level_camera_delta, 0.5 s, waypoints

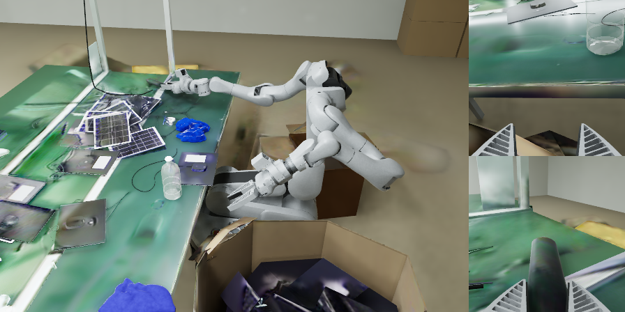R -396 1009 2204, -70 27 66, 69 -1 73, 38. L -9 981 1139, -81 57 -11, -2 16 99, 61. Camera 1037, 0 56 83, 100 0 0

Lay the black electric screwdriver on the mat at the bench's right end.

R530506504500500499496 L500500500500500500501
